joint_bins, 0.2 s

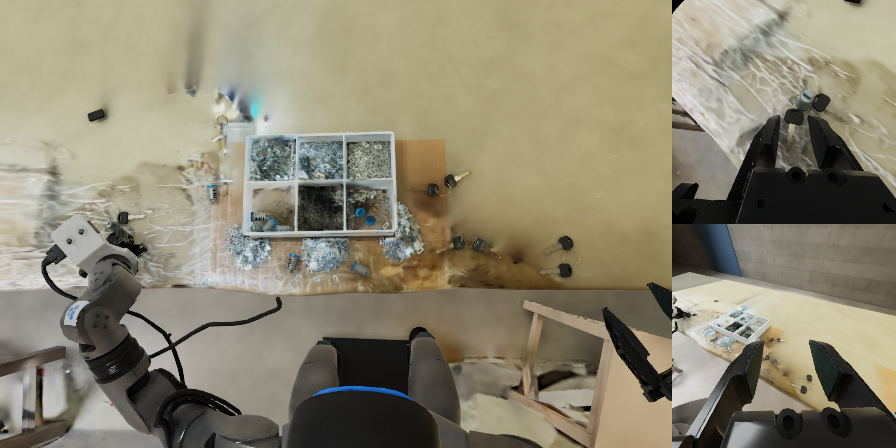R joints 34 -61 -105 -25 88 67 47, 168 -257 240, 85 46 -23, 48 -88 1, 48. L joints -20 59 36 5 -85 71 56, 275 414 10, 53 46 -71, 65 -76 0, 31. Camera 150 6 701, 21 6 -97, 1 -100 -6

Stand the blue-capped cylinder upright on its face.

110 136 159 113 113 103 144 105 125 130 130 129 124 131 132 111
